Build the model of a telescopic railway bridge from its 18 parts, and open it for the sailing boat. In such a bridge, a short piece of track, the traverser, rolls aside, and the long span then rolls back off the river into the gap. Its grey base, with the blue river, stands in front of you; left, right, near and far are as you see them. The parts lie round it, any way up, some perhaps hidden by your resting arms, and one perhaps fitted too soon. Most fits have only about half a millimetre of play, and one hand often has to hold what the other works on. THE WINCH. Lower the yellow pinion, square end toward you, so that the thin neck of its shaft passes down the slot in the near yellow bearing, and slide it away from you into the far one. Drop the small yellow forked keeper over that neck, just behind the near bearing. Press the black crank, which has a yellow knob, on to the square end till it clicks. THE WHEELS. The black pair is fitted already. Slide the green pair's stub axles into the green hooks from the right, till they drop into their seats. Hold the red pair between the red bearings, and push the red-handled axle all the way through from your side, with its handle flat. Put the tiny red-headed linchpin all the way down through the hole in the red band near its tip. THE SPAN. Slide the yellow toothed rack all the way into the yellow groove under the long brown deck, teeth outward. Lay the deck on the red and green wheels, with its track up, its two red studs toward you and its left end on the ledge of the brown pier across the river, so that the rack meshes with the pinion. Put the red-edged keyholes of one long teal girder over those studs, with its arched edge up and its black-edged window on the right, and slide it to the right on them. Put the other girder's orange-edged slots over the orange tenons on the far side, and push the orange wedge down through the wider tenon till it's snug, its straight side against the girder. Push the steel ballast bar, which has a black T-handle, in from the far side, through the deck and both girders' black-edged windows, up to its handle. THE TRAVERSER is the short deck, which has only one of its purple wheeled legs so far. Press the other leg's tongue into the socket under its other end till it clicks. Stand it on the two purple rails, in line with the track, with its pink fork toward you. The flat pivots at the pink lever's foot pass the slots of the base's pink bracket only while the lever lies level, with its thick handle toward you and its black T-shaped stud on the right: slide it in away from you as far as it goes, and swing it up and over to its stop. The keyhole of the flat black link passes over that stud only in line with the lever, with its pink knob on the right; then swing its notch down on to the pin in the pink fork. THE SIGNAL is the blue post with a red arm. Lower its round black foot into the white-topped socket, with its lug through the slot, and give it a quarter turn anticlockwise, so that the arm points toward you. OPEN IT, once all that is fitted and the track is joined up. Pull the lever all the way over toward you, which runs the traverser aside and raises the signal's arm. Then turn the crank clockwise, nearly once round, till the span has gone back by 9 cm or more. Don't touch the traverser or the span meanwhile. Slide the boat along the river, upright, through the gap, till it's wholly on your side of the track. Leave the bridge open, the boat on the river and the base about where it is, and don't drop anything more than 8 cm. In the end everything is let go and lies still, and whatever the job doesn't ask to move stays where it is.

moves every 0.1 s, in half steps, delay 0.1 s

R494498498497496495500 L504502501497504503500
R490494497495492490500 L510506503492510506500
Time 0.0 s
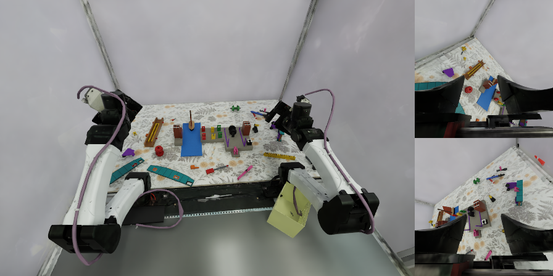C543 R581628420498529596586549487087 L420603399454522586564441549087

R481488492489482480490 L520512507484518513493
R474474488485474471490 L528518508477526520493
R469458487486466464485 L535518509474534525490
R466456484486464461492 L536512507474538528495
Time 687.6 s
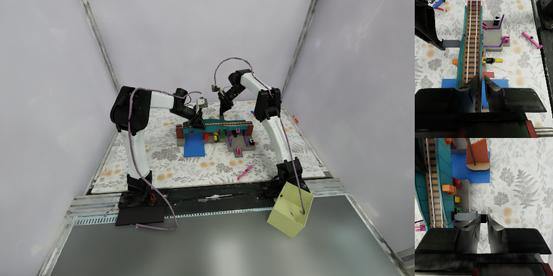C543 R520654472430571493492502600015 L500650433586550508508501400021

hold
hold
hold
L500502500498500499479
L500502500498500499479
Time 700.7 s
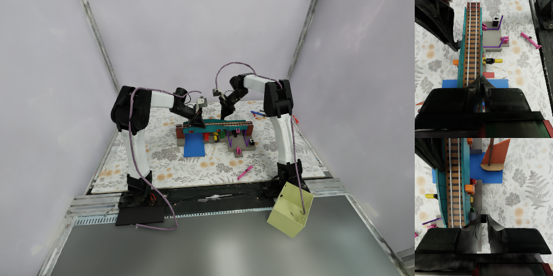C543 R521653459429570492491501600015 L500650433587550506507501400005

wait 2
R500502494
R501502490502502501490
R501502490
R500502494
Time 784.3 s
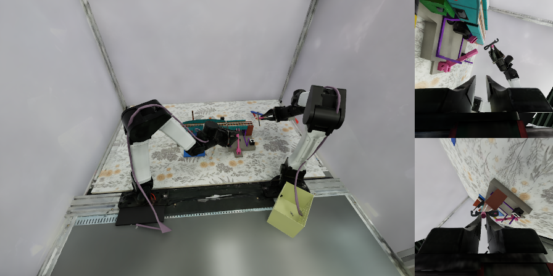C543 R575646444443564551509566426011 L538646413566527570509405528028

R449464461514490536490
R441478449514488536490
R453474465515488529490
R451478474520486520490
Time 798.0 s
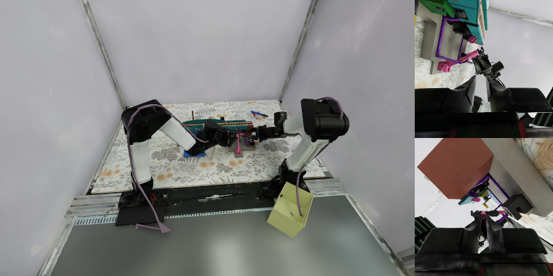C543 R549657426423546545507574434011 L538646413566527570509405528028

hold
hold
R499502502
R497502503
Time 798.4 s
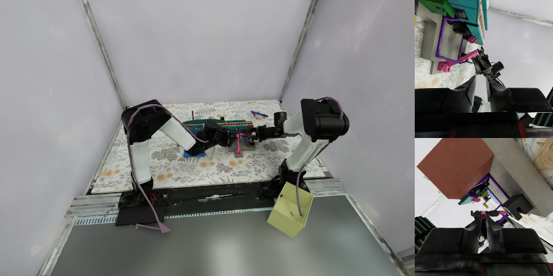C543 R549657426424546545507575434011 L538646413566527570509405528028

hold
hold
hold
hold
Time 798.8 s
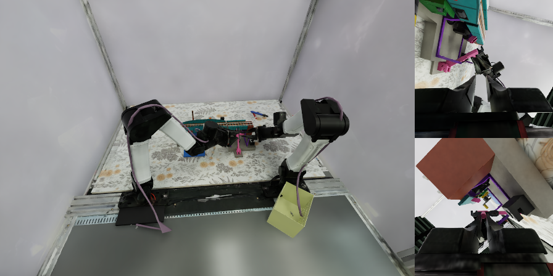C543 R548657426424547545507575434011 L538646413566527570509405528028

R502502501493500499490
R503504503486498501490
R503508505472500499490
R503510508460500500490
R503512508452500498490
R503512505449502498490
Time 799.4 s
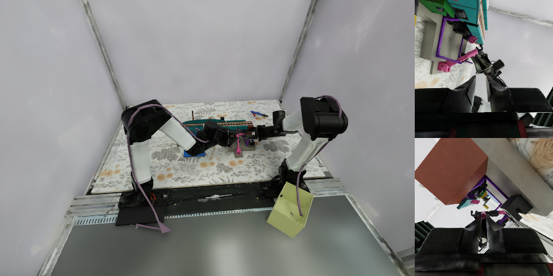C543 R548658427424552539507565425011 L538646413566527570509405528028

R503512503454502498490
R503510503463502497490
R503506500473502498490
R503504500483500498490
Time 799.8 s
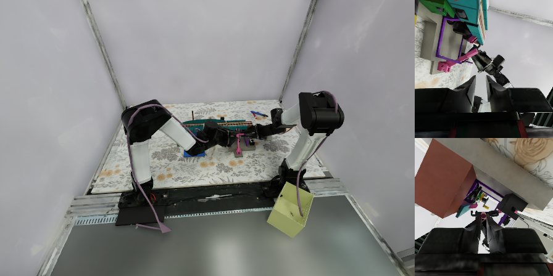C543 R549659427424558529507552415011 L538646413566527570509405528028

R503504500489500498490
R502502501490500499490
R502502501491500498490
R502502501493500499490
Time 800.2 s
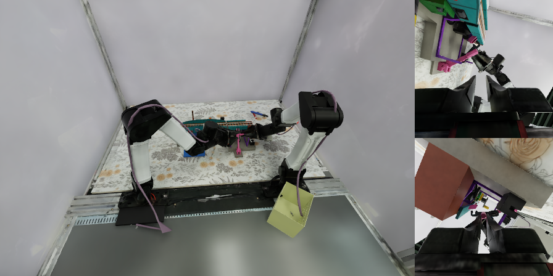C543 R549660427425560528507549413011 L538646413566527570509405528028

hold
hold
hold
hold
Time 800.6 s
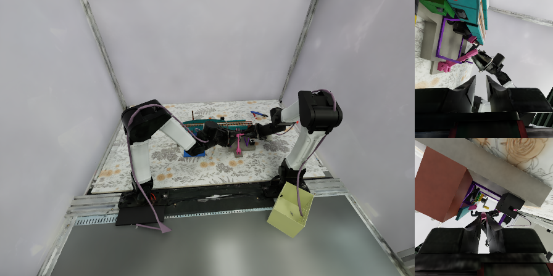C543 R549660427425560526507547412011 L538646413566527570509405528028

hold
R502500501498502499490
R502502501496502499490
R503502503493504499490
R503502503490506499490
R503502503492504501490
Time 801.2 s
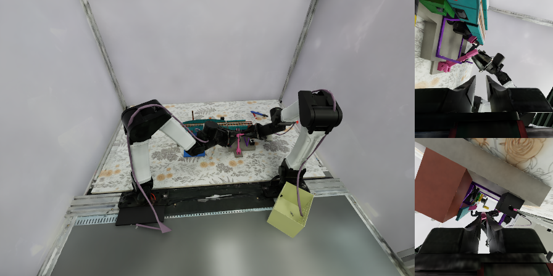C543 R549660427425561526507545411011 L538646413566527570509405528028

R502502501494504500490
hold
hold
R500504503490504499490
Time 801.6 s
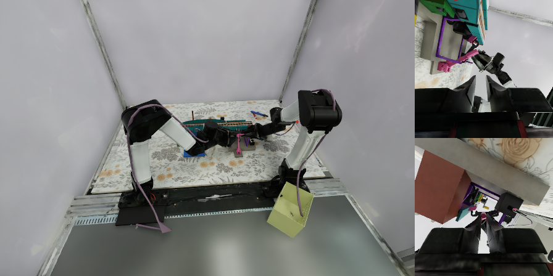C543 R549660427425561525506544410011 L538646413566527570509405528028

R500504503486502498490
R502506504480502499490
R500506503479502497490
R500506500484502497490
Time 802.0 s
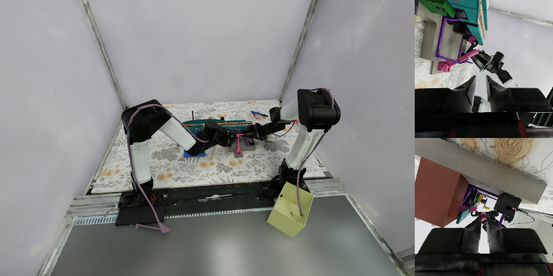C543 R549661427425563520505536407011 L538646413566527570509405528028

R500504500491500498490
hold
hold
hold
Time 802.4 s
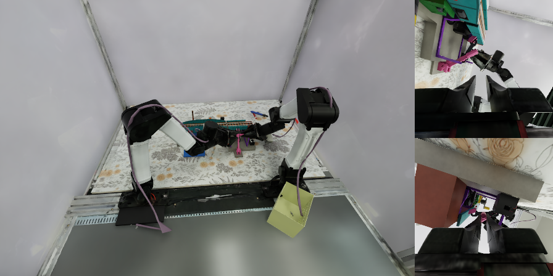C543 R549661427426564518505532406011 L538646413566527570509405528028

hold
hold
R500502503494500498490
R500504503489500498490
R500506503484500497490
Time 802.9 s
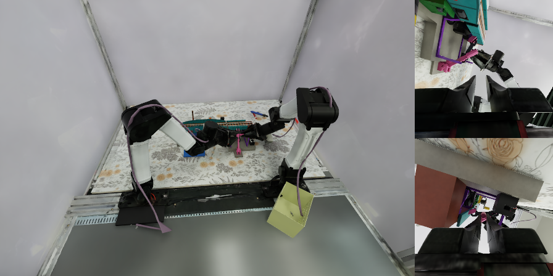C543 R549661427426565516505530405011 L538646413566527570509405528028

R502506501481500497490
R502504501489500498490
R502502501493500499490
hold
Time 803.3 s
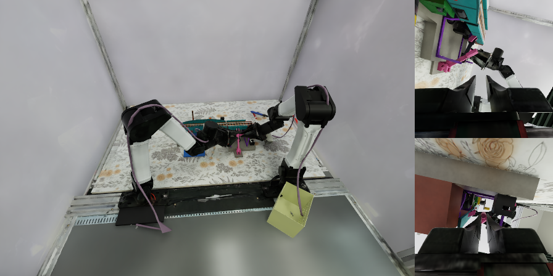C543 R549662428426566511506522403011 L538646413566527570509405528028

hold
R500502503497502497490
R500502503493502499490
R500504503489500498490
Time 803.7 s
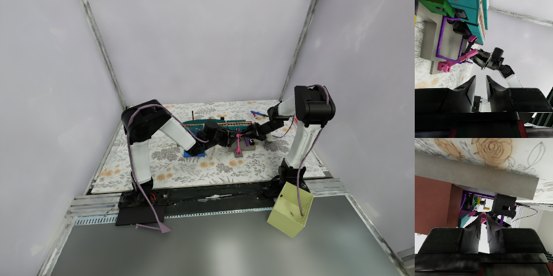C543 R549662428426567510506521402011 L538646413566527570509405528028

R500506503486500498490
R500504503490500499490
hold
hold
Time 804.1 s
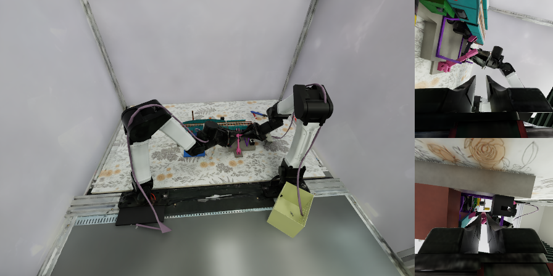C543 R549662428426567505506514401011 L538646413566527570509405528028

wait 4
R502500501
R500500500500500500490
hold
hold
R500500500500500500514
R500500500500500500507
R501500498500500500506
R498496499
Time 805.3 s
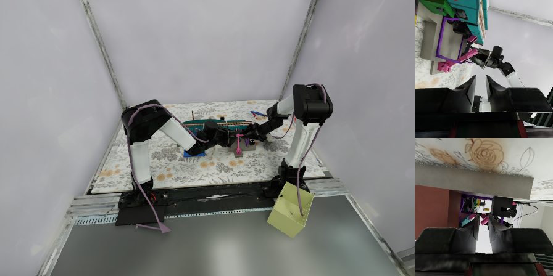C543 R549663428428569505506514401018 L538646413566527570509405528028

R498492499
R498492499
R498492499
R497492500
R497492500
R497494500
R498494499
R498494499
R498496499
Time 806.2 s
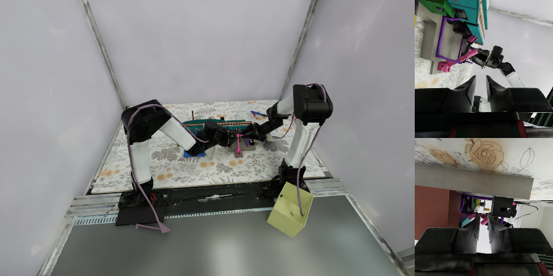C543 R549663428427568505506514401018 L538646413566527570509405528028

hold
hold
hold
hold
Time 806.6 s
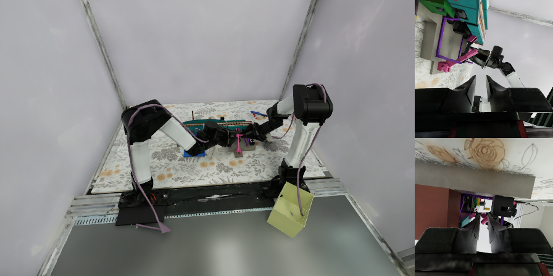C543 R549663428426568505506514401018 L538646413566527570509405528028

R504492498 L504504493500504506500
R510482498 L506508487504508511500
R515468497 L508516475506516524500
R521454494503500497500 L513524464507524535500
R534450495511494491500 L517528456509532542500
R543454490517486483500 L519520453512536544500
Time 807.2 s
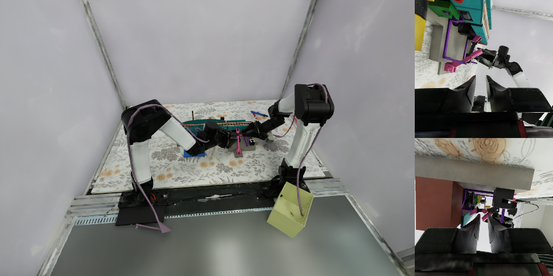C543 R551658428427568507506516401018 L538650411566534567521406526028

R554472489522478474500 L518514452513540543500
R563492485524470466500 L516514448513542543500
R564508481524464460500 L513518445513546543500
R564514481525460458500 L510520445510548543500
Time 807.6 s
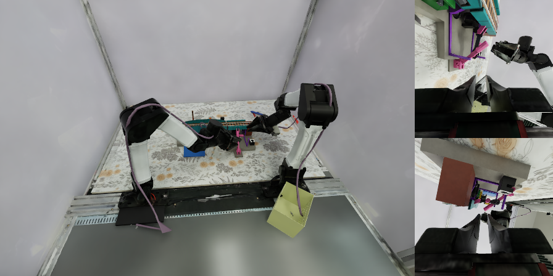C543 R558652429432573509517527405018 L540653407569543558542411516028

R564520484524456457504 L510520445512550542500
R564524487521454457500 L508518444510552540500
R564526489520452459505 L507518443510552538500
R562532492517450459500 L504522443507552538500
